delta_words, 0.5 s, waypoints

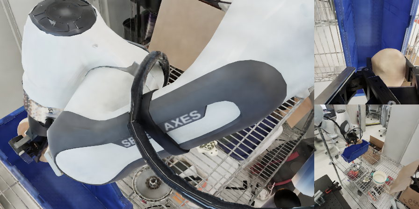R -208 517 370, -31 94 15, -67 -11 -73, 49. Camera 718, 0 73 68, 100 0 0

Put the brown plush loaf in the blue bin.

R left 9 down 3 near 3 tipaway 1 close 39
